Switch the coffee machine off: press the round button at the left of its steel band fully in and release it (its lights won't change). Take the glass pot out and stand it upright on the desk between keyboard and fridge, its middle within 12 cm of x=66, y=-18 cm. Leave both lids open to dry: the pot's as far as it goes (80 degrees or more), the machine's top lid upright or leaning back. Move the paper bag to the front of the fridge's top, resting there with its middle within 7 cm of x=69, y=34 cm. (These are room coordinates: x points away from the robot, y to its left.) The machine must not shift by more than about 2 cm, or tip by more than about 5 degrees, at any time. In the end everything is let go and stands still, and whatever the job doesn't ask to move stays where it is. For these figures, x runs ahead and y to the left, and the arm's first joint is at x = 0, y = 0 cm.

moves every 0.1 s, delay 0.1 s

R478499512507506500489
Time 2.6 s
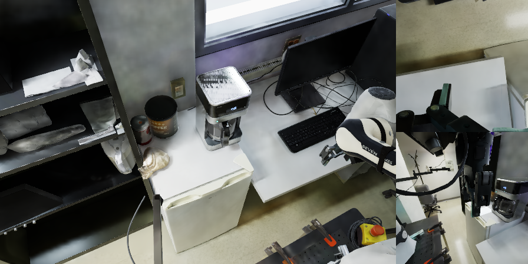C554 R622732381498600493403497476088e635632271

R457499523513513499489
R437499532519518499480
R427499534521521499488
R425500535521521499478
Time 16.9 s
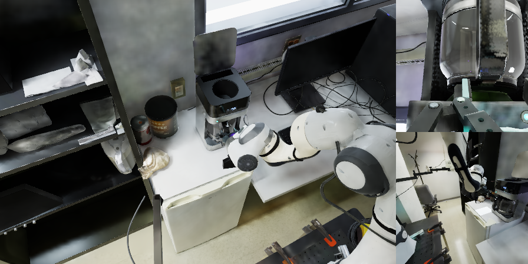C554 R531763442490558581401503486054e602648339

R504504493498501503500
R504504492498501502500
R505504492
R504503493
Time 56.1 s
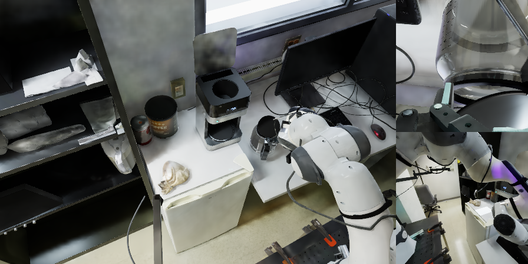C554 R597811469473571565412509453084e593679360

R500504502
R501504501
R501504499
R501504498
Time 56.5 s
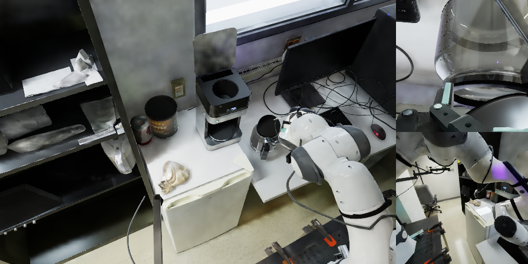C554 R597811470472570565412508453084e593680360

R500504498
R500504497
R500504497
R500504497
R500504497
R500504497
R498503499499493500500
R495502502499487500500
R493502503499481500500
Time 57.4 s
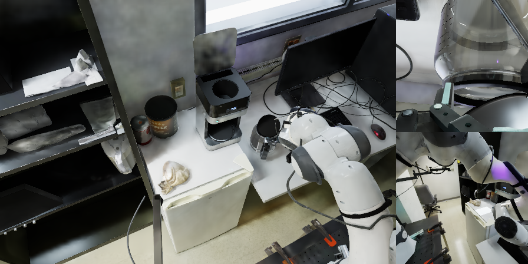C554 R597811470470570565414509450084e594680361

R492501504499479500500
R491501504498479500500
R490500504497479500500
R492500502497486500500
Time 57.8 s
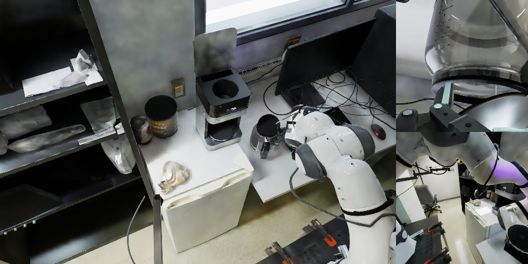C554 R595811472457569558427511433084e598681363

R493500501497493501500
R492492495497492501500
R491485489497488501500
R491478485497484501500
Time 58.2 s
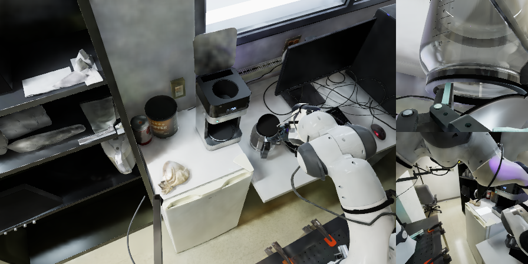C554 R594812472451569553435511425084e600682364

R492472482497483501500
R492467478497484501500
R491464474497485502500
R491465471497487502500
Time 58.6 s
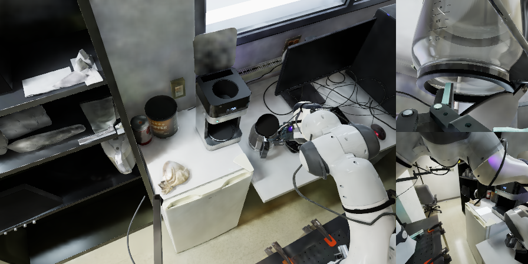C554 R593810470444571544448511415084e601681364

R491468470498489502500
R492471471498490502500
R493475476498493502500
R494477477498494501500
